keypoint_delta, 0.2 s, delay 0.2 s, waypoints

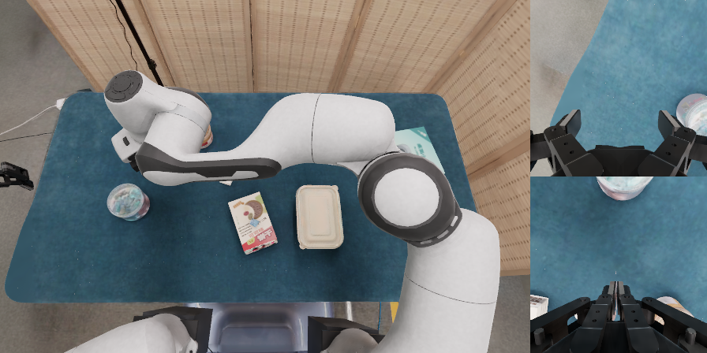R -242 715 327, -2 100 2, -55 -3 84, 3. L -606 655 215, 0 100 0, 88 0 47, 85. Camera 855, 1 93 37, 100 -1 0

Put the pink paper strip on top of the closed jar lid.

R456505481501499496506501489 L500499499499500502499500502
